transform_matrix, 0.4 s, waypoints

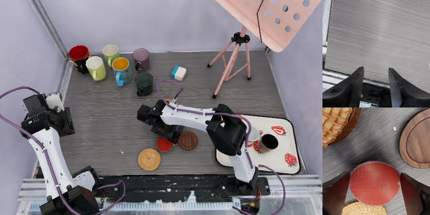R 211 -1 36, 26 -25 -93, -53 -85 8, 74. L 179 391 176, 48 13 -87, 27 -96 1, 38. Camera -172 10 951, 50 2 -86, -1 -100 -2
right matrix: 0.808 -0.527 0.264 0.211 -0.469 -0.846 -0.253 -0.001 0.356 0.081 -0.931 0.036; gripper: 0.074
left matrix: 0.835 0.272 0.479 0.179 0.239 -0.962 0.131 0.391 0.496 0.005 -0.868 0.176; gripper: 0.038

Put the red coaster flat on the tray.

right matrix: 0.799 -0.528 0.289 0.216 -0.487 -0.849 -0.204 0.006 0.354 0.022 -0.935 0.061; gripper: 0.068
left matrix: 0.834 0.272 0.480 0.179 0.239 -0.962 0.131 0.391 0.497 0.005 -0.868 0.176
